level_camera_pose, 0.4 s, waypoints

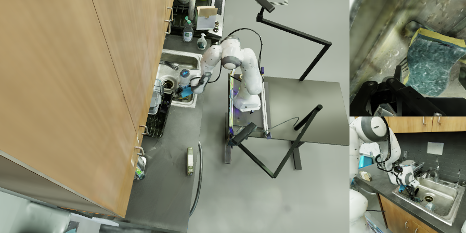R 75 1806 1143, -2 99 16, -90 5 -43, 81. Camera 1856, 1 89 45, 100 -1 0
R519952536498599516410505457081

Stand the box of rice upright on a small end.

R522932528501600504408503461080
